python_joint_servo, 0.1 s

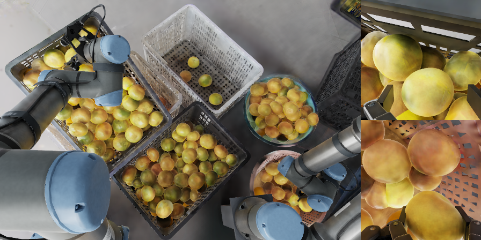R joints -137 -146 -142 2 71 11, 14 -651 121, -42 -2 -91, -75 -55 36, 61. L joints -97 -109 -112 -23 130 -54, 615 282 524, 40 60 -69, 83 -56 0, 88. Camera 93 5 1332, 30 -9 -95, -10 -99 6
right.servo_j([-2.393, -2.548, -2.487, 0.039, 1.246, 0.196])
right.gripper.move(0.061)
left.servo_j([-1.697, -1.910, -1.952, -0.404, 2.271, -0.944])
left.gripper.move(0.088)

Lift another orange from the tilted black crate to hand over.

right.servo_j([-2.393, -2.588, -2.472, 0.065, 1.246, 0.197])
right.gripper.move(0.021)
left.servo_j([-1.683, -1.931, -1.955, -0.373, 2.265, -0.928])
left.gripper.move(0.087)
